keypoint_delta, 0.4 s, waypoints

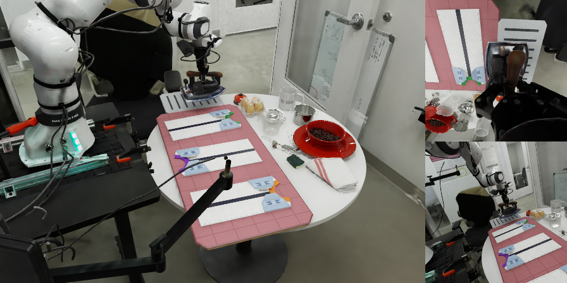R -44 730 1499, 0 100 1, -33 -1 94, 27. Camera 894, 0 59 81, 100 0 0

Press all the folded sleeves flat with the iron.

R576502368493499522509500472
